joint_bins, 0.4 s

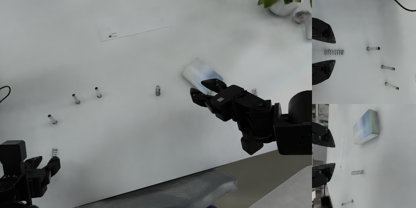R joints -64 -60 96 -117 94 -7 43, 507 -148 148, 75 25 -61, -31 95 0, 34. L joints 6 15 10 -118 -13 66 -37, 444 332 57, 61 -15 -78, -25 -97 -1, 36. Camera 163 79 888, 40 -11 -91, -27 -96 0

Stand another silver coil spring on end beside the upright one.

126 89 130 102 133 127 115 96 127 134 125 135 143 125 139 96
